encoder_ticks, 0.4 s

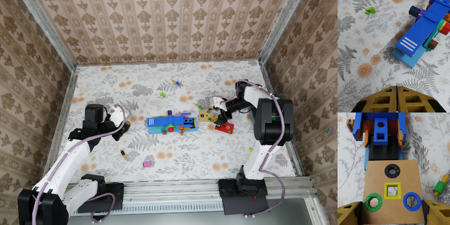R joints -7 109 69 -53 -48 -98, 330 -207 80, 2 74 -67, 100 1 4, 60. L joints -13 58 37 -26 27 28, 261 180 150, 50 -56 -67, -75 -67 0, 0. Camera -138 -9 939, 49 1 -87, -3 -100 -2
1972,3287,2831,1446,1502,937,60,1900,2710,2464,1748,2360,2367,0

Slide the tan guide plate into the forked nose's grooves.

1999,3272,2803,1467,1467,967,46,1900,2710,2464,1748,2360,2367,0
